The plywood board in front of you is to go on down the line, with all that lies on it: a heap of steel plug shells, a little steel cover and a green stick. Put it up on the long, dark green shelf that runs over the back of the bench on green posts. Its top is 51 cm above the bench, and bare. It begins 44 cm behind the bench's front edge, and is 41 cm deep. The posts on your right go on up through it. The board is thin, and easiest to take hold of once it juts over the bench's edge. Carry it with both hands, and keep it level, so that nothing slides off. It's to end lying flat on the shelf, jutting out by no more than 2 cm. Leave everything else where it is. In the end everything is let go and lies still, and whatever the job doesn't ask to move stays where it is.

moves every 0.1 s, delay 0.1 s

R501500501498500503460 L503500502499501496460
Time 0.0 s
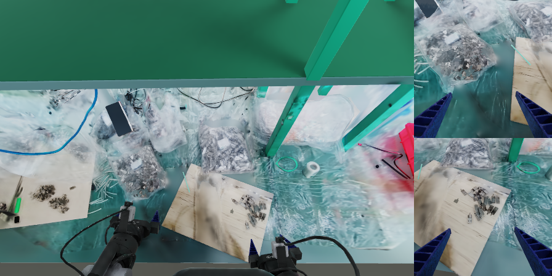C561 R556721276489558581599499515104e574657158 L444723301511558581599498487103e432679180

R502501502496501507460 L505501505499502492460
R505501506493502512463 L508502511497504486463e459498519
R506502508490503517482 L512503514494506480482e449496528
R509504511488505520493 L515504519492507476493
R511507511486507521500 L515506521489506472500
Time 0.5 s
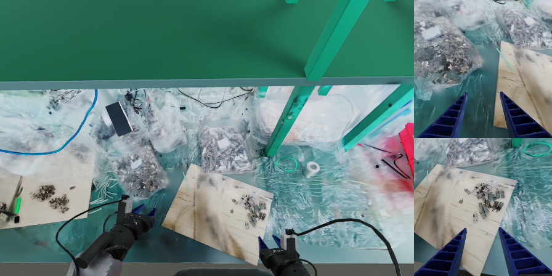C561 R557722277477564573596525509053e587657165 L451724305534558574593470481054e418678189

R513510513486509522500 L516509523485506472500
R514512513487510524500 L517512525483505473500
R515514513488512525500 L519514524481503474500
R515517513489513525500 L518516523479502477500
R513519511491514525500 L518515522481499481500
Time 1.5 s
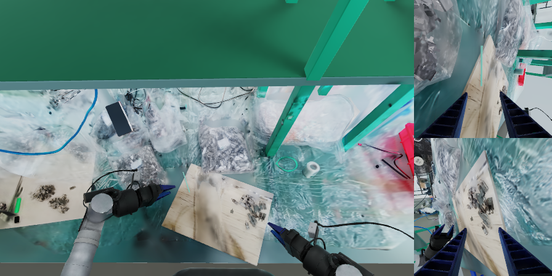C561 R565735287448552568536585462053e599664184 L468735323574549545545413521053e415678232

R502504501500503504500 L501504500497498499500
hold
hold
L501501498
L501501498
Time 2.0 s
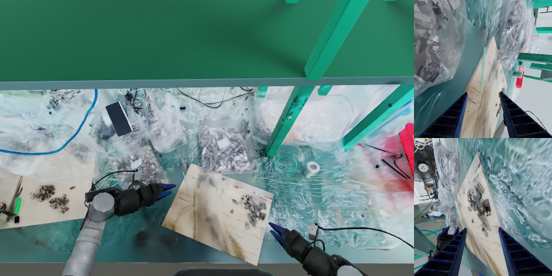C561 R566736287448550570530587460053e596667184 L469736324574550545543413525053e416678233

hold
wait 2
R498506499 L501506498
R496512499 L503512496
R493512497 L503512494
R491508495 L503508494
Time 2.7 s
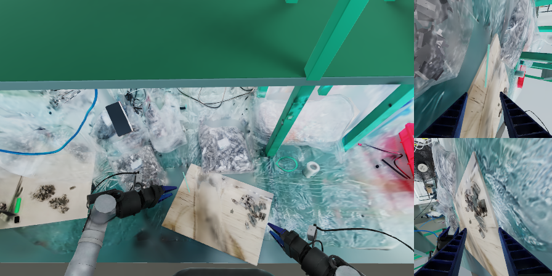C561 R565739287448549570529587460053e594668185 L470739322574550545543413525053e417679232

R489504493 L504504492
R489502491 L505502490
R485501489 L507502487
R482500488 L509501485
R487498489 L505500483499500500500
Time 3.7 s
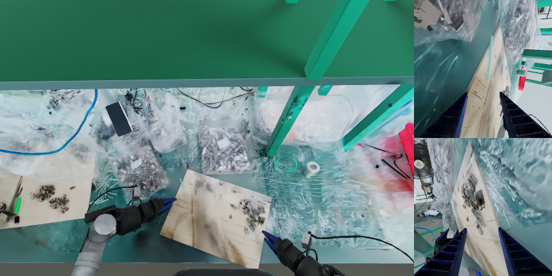C561 R560740280449551569532586460053e591667179 L469740310571551550542414528053e416681216

R490497490500497502500 L502499474499498499500
R490497490500497502500 L502499474499498499500
R490497491500498502500 L503499474500499498500
R490497490500498502500 L503499475500498498500
R490497490500497502500 L503499475499498499500
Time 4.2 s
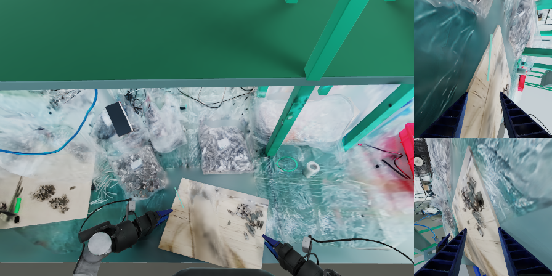C561 R559740276448551569533586461053e591666177 L467740299568550554541414530053e415680202

R490497490500497503500 L504499474499498499500
R490497490499497503500 L504498474499498498500
R491497490499498502500 L504498475499498498500
R490497490500497502500 L504498475499498498500
R490497490500497502500 L504498475500498498500
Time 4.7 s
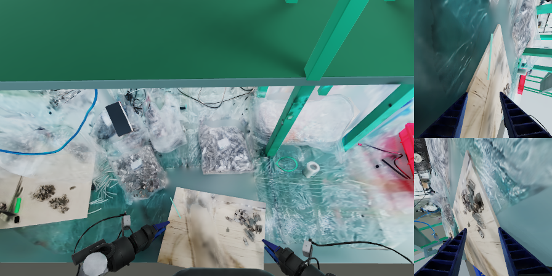C561 R559740272447551567533586461053e590664175 L465740288564551558539414533053e417678189

R490497490500498502500 L505498476500498498500
R490497489500498502500 L505498476499498498500
R490497489500497503500 L504498476499498499500
R490497489500497502500 L504498476500498499500
R490498490 L505498476500498498500
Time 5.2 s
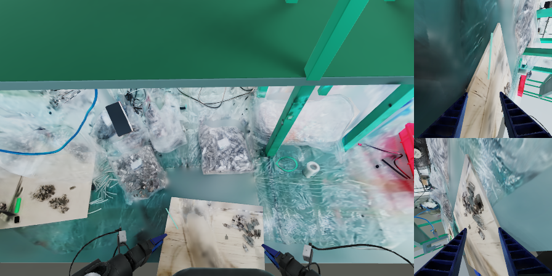C561 R558740268445551566534586462053e589663173 L463740276560551561537414535053e421673177

R490497490500498502500 L505498476499497498500
R490497489500497503500 L505498476499498498500
R490497489499497503500 L505498476500498498500
R490498492499498502500 L506498482
R491497493 L506498487499499498500e498491492
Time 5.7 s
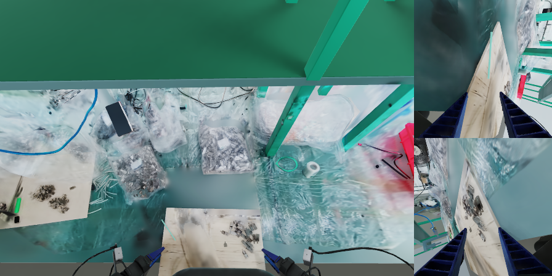C561 R557740264444551565534586462053e588662171 L462740265557551565535414537053e426668167

R500496493 L497497491e490492496
R510496493 L488496492
R510498495 L490498496
R506501498 L493501498
hold
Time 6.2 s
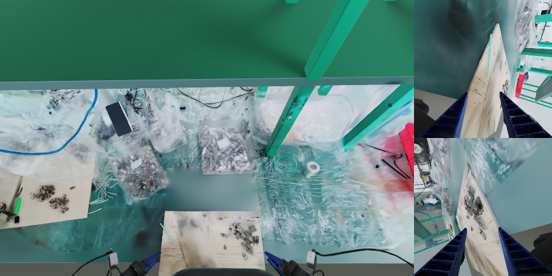C561 R559739262442550564534587463053e589662170 L459739262558550565533413538053e424665165

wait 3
R502500494502501502500 L497500492503501498500
R504500490504502504500 L496499485505502496500
R507503485507504507500 L493503474506501494500
R508504482509505509500 L493503467509502492500
R506509484510505510500 L495510471509501489500
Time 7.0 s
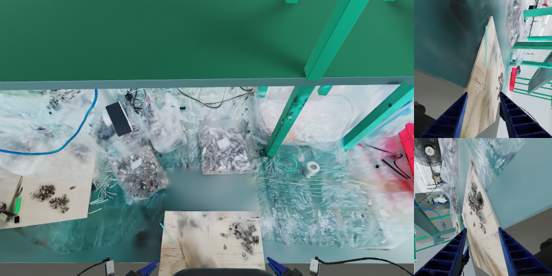C561 R561739257440539570526592471053e584665171 L458738254564539567528408527053e426666166

R503512489512505511500 L497514481510501488500
R495513494511505511500 L505514490510501489500e497526532
R488514496510504510500 L512514495509501490500
R482507499507503509500 L521507499506501489500
R479501501504502508500 L523502503503500489500
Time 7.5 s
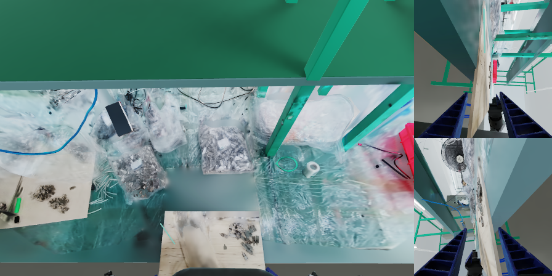C561 R558743252441512580507599490053e578676182 L460743246571512569509401508053e428676177

R484499501503500506500 L517500503502500493500
R490500501501500504500 L510500502501500496500
R496500502500500501460 L505500501500500498460
R497500501500500500460 L503500501500500499460
R499500500500500500462 L502499501500500499462
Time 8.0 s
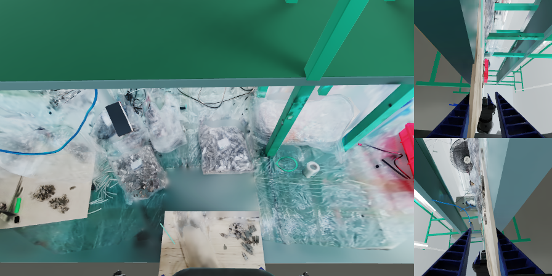C561 R553743252441505581500600494028e575680188 L466743246572504570500400506029e430680183

R499500500500500501481 L502499501500500500481
L502500501
L502500501
hold
hold
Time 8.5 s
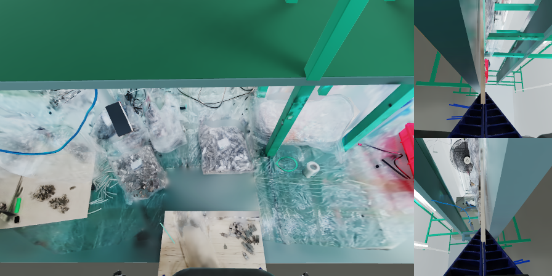C561 R553743252442505581500600494003e575679187 L466743246572504570500400506003e430680182

R499497501501500500498 L502497501
R499493501502500500498 L501494501502501499498
R498487502504499500498 L501488501504501500498
R498483503505499500498 L501484503505501500498
R498483503504500500498 L500484502504500500498
R498485502 L500485502
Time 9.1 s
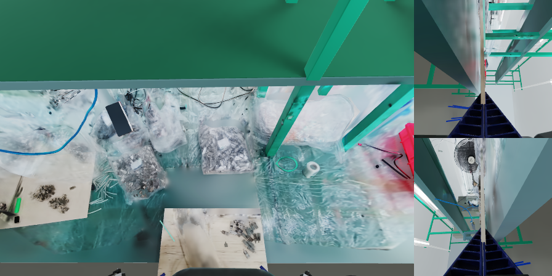C561 R553738253441502581500600498003e575678185 L466739248572501570500400502003e430679180

R498492501 L500491501
R498497500 L501496500
R499499500 L501498499
R499499500
R498499499
R498499499
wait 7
R498489502 L501489502
R498479504 L500479503
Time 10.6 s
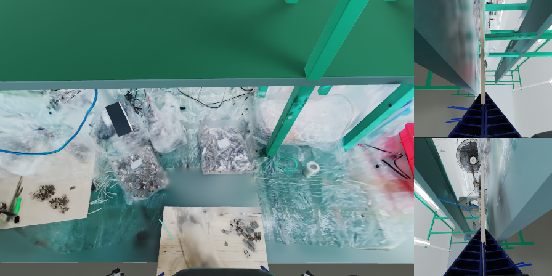C561 R553735254442501581500600499003e573677180 L466735248571501570500400501003e431677177

R498468506 L500468505
R497461508502499500498 L500461507
R496457513 L499457512
R496457517 L498457515
R495455522e511482484 L497456520
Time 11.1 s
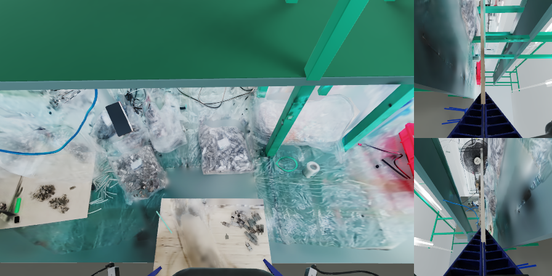C561 R552719259442501581500600499003e571670169 L465718254571501570500400501003e431669167

R494453526e516483488 L497454523e482484491
R492452529501498500498 L496453526e478485494
R493451530 L496452527501500500498
R493451530 L496452528
R494453529 L496453527
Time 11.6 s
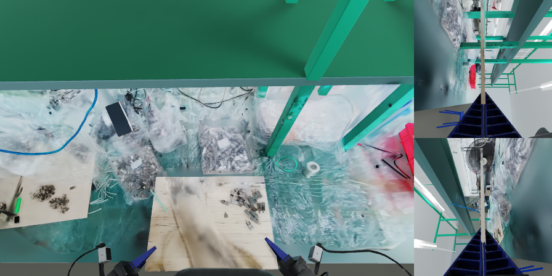C561 R550696274441501581500600499003e578663165 L463696267570501571500400502003e423663164

R494454530 L496454528
R493454531 L496455529
R494455533502498500498 L496456530502500501498
R494455534 L497456531
R493455532 L496456530
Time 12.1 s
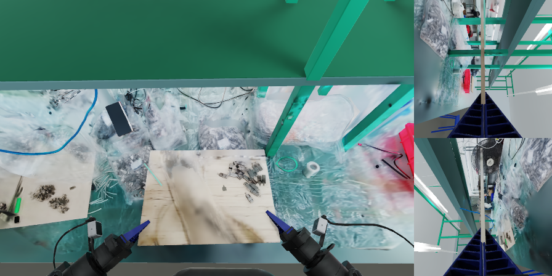C561 R548674290440501580500600499003e591661171 L461674283570501572499400501003e410660170

R493455530 L496456529
R494455527 L497456525e471491526
R495454524 L497455522e472487525
R496452520 L498453518502500501498
R496451518501499499498e529469531 L498452516
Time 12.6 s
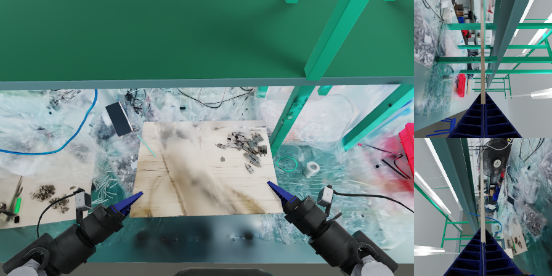C561 R545652305439501580500600499003e610652187 L459652297570500572499400501003e394655184

R497451514e525465527 L499452513
R498451511 L499451510
R498453505 L500453505
R499455501 L500454501
R499460500 L500459500
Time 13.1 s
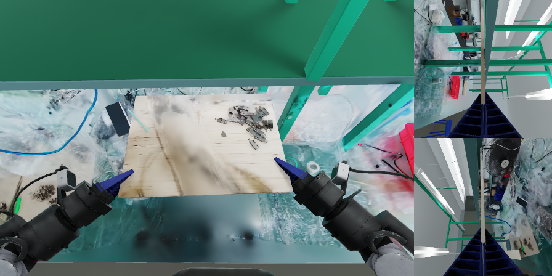C561 R544628310439501579500600499003e622632198 L459628302570500572499400501003e382639194

R500463500 L501462501
R500470512 L500469513
R499475524 L499475524
R498485535 L499485535
R499495541 L499495541
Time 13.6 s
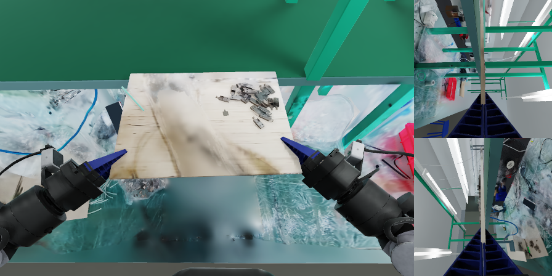C561 R544612317439501579500600499003e624618207 L459613309570500571500400500003e378627203

R499500548 L499499548
R498499552 L499498552
R498499553 L499498553
R498499552 L499498552
R498500547 L499499548
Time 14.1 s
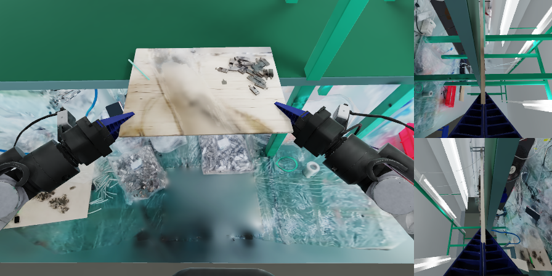C561 R544613343439501579500600499003e622619230 L459613334570500572500400500003e378623226

R498501543e483520539 L499501543e514516540
R498504535e484521531 L499503535e513518531
R499506527 L500505527
R499507516 L500507516
R499508507 L500508508
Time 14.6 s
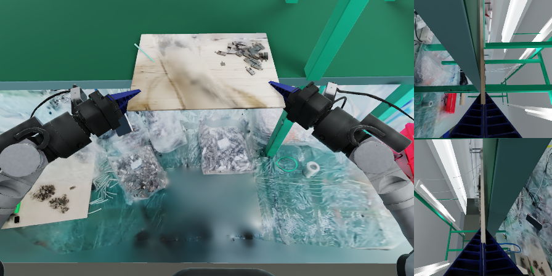C561 R544617361439501579501600499003e616627246 L459617353570500572500400500003e384630243

R499504502 L500503502
hold
hold
hold
R499500499500499501520 L500500499500500500520
R499500499500499501520 L500500499500500500520
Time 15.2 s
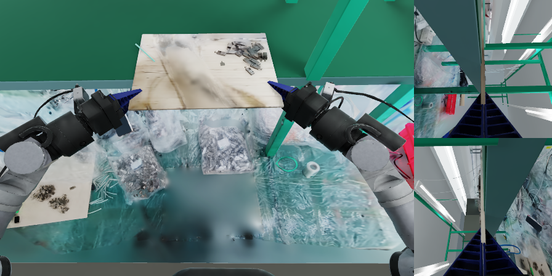C561 R544618362439500579500600500006e614629248 L459618354570500572500400500006e385632245

R502500501500500500513 L499499500500499500513
R503499501 L499499501
R501498501
hold
hold
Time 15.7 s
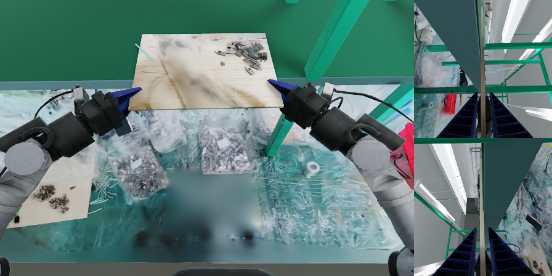C561 R544618362438500579500600500021e615630247 L459618354570500572500400500021e385631244

R500500494500501500500 L500500496500498500500
R500500487 L500500491500496500500
R499502470500503500500 L503501476500492500500
R500501457500505500500 L505502465499488500500
R497503449500504499500 L509505459499488501500
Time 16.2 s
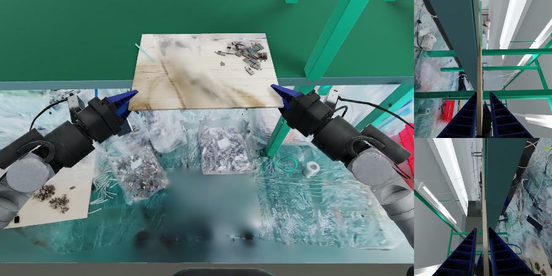C561 R545617354442499582499600501021e619624240 L458617348561498579499400499021e381623237

R496504449499504499500 L509507459499488501500
R496504463499502499479 L507507470498492501479
R496504477499501499479 L507504481499496501479
R500502491499501500492 L502500492500498500491
R498502496 L502500497
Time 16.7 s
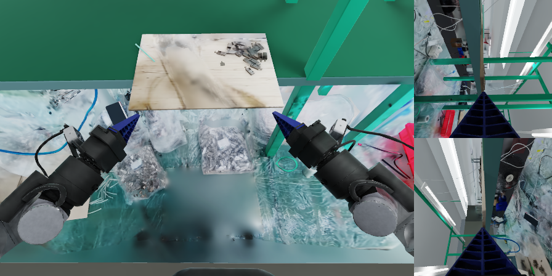C561 R544618337447500585500600500000e623609224 L460618334547500588500400500000e380600226

hold
hold
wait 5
R500499504 L500500504
R499499508 L500500508
R500499518 L499500517
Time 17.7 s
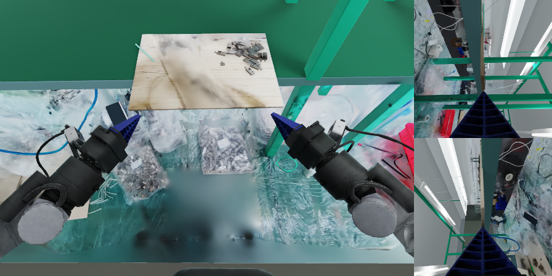C561 R544618337447501585500600499000e623609225 L460618335547500588500400500000e380601227

R500500525 L498500524
R501499529 L498499528
R501499531 L498499529
R501499532 L498499530
R501499532 L498499531
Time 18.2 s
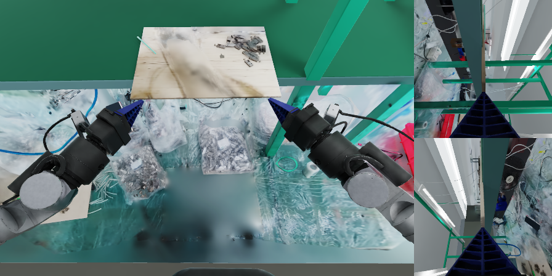C561 R543618350447501585500600499000e621613236 L460619347548500588500400500000e381611236

R501499530 L498499529
R501498527 L498499527
R502499520 L498499520e507496514
R502499514 L498500513e505493509
R502500507 L498500506
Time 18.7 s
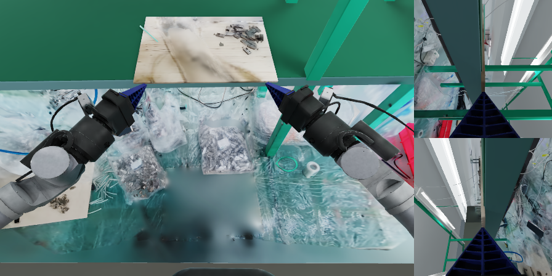C561 R543618362447501585500600499000e617617245 L460618360548500588499400500000e385613245

R501500503 L499500502
hold
hold
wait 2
R505500492 L497501491
R508500483 L494500482
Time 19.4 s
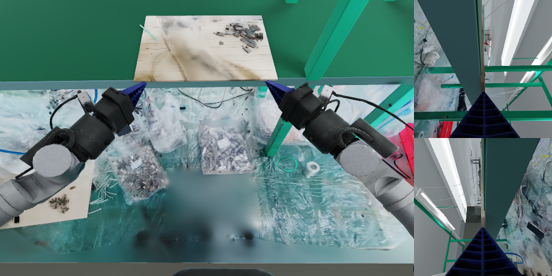C561 R544618363447501585500600500000e617618245 L460618360547500588500400500000e385612245

R512500470500500500540 L490500470500500501540
R514500462500500501540 L488500461500500501540
R512500467500500501540 L491502466500500500540
R509500475500500500539 L494502474500500500539
R504500487500500500525 L496502487500500500526
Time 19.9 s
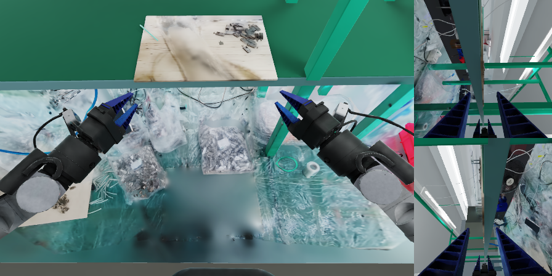C561 R550618349447500585500600500052e622618232 L455618346547499588499400500051e380608232

R500501495500499500510 L499501496500500501512
hold
hold
hold
hold
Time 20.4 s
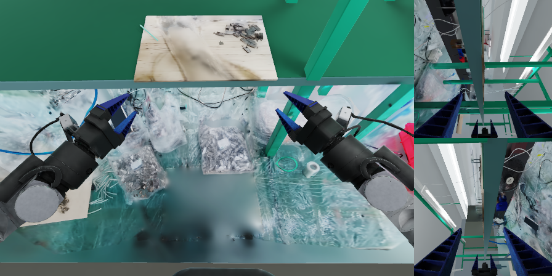C561 R550618346447500585500600500069e623619229 L454618343547500588499400500070e380606230

hold
hold
hold
hold
hold
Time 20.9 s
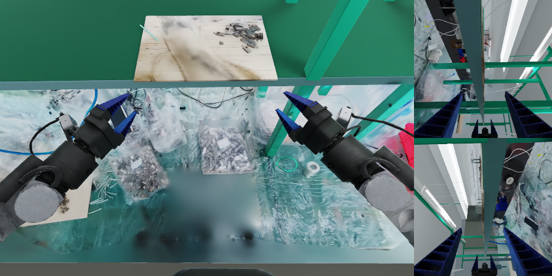C561 R550618346447500585500600500069e623619229 L454618343547500588500400500070e380605229

hold
hold
hold
hold
hold
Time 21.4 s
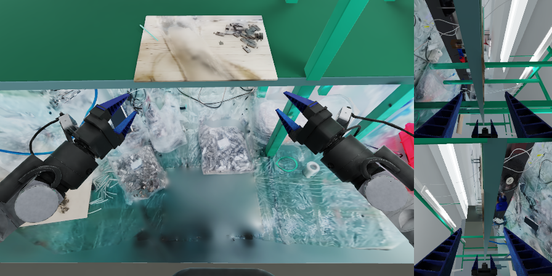C561 R550618346447500585500600500069e623619229 L454618343547500588500400500070e380605229

done
